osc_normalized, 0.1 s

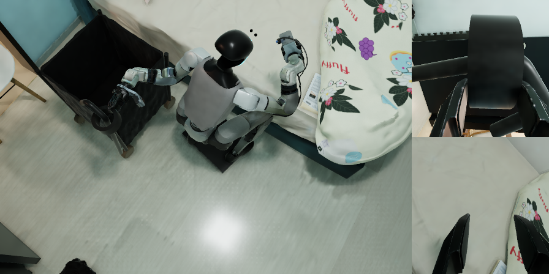R 344 -69 770, 64 65 -40, 76 -51 40, 46. L -398 239 721, -94 -34 -9, -11 6 99, 45. Camera -557 -491 2068, 25 26 -93, 72 -70 -1

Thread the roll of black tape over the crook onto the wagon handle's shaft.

[0.000, 0.000, 0.000, 0.000, 0.000, 0.000, -0.20, 0.003, 0.014, -0.021, 0.018, 0.001, 0.000, 1.00]
